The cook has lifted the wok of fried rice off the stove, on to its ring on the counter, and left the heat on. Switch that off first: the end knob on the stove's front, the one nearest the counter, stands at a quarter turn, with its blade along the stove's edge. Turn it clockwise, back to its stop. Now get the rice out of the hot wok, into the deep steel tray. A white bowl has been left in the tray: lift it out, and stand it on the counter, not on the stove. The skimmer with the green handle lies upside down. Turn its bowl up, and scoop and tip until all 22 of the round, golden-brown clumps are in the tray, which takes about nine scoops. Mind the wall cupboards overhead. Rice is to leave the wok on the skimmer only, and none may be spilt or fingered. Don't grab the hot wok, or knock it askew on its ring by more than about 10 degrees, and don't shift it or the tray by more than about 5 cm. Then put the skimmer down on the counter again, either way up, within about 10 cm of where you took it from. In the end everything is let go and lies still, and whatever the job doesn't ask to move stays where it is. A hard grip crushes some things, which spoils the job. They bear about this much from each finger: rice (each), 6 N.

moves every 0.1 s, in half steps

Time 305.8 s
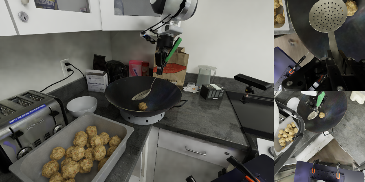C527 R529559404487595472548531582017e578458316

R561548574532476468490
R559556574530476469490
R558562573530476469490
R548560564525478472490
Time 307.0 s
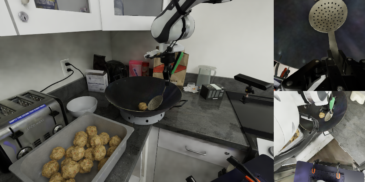C527 R543579417509599493538503593017e576461321

R472520519500498506490
R466522517499498510490
R462526516498498514490
R462528516497496516490
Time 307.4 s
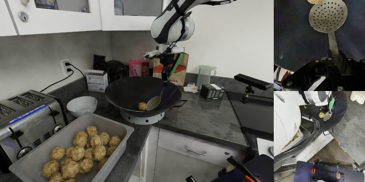C527 R541580417506600492539505592017e576462321

R463530514496496520490
R463530514496496522490
R461530513495496524490e496518526
R461530511497494524490e498518527
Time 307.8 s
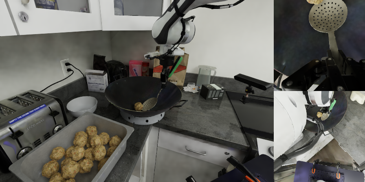C527 R538583417495599489538512592017e577463323

R459532511496494526490
R457532510498494529490
R456534508497494532490
R456532508496494534490
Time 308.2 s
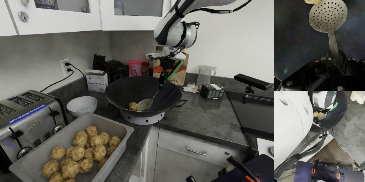C527 R534586417481597487535519592017e578464325

R458528506495496530490
R458524506496496526490
R458520506497496524490
R457518506498496522490
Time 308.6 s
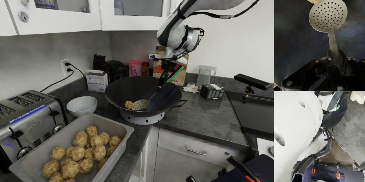C527 R531589417469594485532525591017e580466328

R457516504498496522490
R459516505498496522490
R465514504499496516490
R471512506501496511490
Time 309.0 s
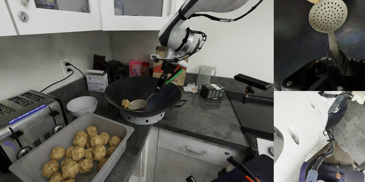C527 R529590416461591484530529591017e581467329

R475508507500496506490
R475506507501496504490
R475506507501496504490
R475506507501496504490
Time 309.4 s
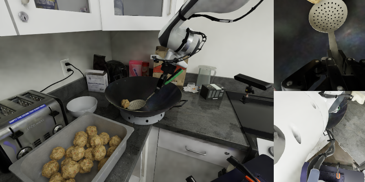C527 R528590416461590484529529591017e581467329

R479506508
R485504508
R493502510
R499500510
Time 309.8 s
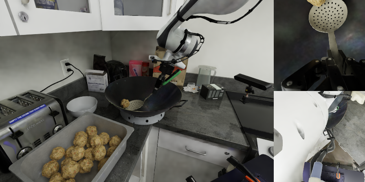C527 R525591416459590483527529592017e581468331

R502498507
R503498503
hold
R501498496
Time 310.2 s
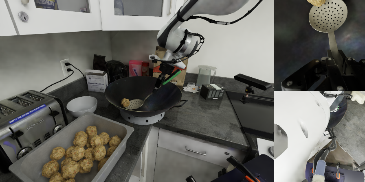C527 R525591418459590484528529592017e582468331

R501498496
R501498496
R501498496
R501498496
R501498496
R501498496
R501498496
R501498496
R501498496
R501498496
R501498496
R486500490496500513490
R471502485492500527490
R459502484492502535490
R458506486492502539490
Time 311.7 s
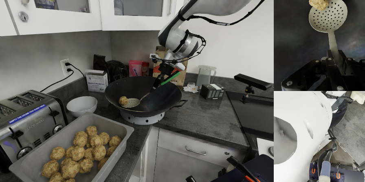C527 R521590416449584481524535591017e583469332

R461508491494502536490
R465508492495502530490
R475508495496502522490
R476504497497502518490
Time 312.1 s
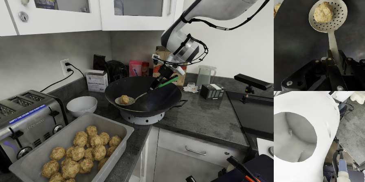C527 R516590414438576480519540590017e585471334

R478502498499502516490
R481502501500504515490
R483502501499504512490
R485502502498504508490
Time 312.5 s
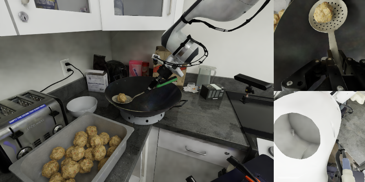C527 R513589414433572480517541590017e586471335

R485500502498504508490
R487500502498502506490
R491502503
R497504503
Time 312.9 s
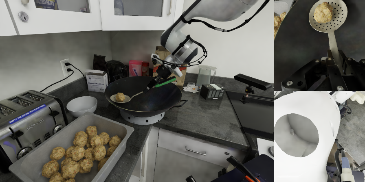C527 R511589414432571480516541590017e586472335

R499504504
R501504504
R501506504
R499506504
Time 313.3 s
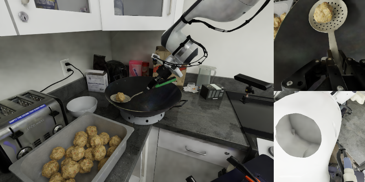C527 R511589414432570480517542589017e586472335

R499504504
R497500503
R497498503
hold
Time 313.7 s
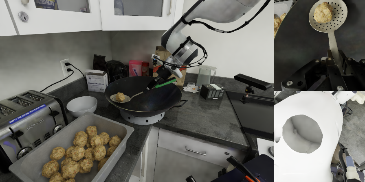C527 R511589414431570480517542589017e587472336

hold
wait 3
R500474494505500497490
R497446489511500493490
R496418480513498491490
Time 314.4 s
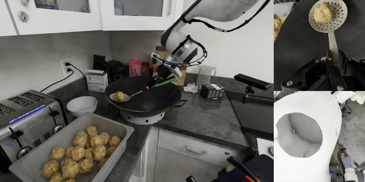C527 R510587415431570481516540590017e586471334

R494398471516496488490
R496396451514492487490
R497400432512488487490
R495416411508482488490
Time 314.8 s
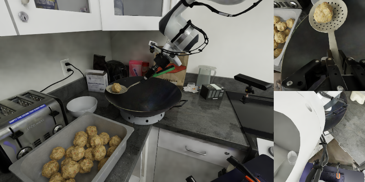C527 R506572412433572483512533594017e584464325

R494430400506478487490
R493452389503472488490
R494470386503470490490
R496484386503468490490
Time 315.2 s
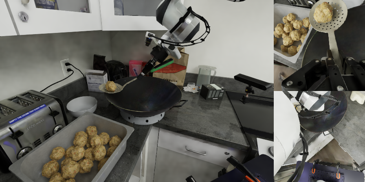C527 R502563399436573476500532595017e582458316

R498496387503468490490
R498504387503466490490
R498506389505468491490
R499512389505468491490
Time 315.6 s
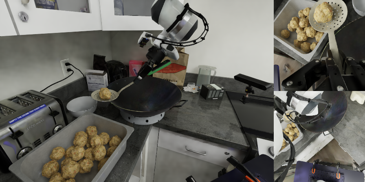C527 R498563386440573467487532594017e580456311

R501516390505470491490
R503518390505470491490
R508520390505472491490
R510522390505474491490
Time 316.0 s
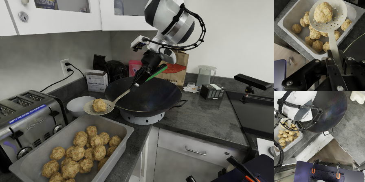C527 R494565370447574458473532591017e578454306

R509522392506474493490
R511522393506476493490
R509522392506478493490
R510522397504480493490
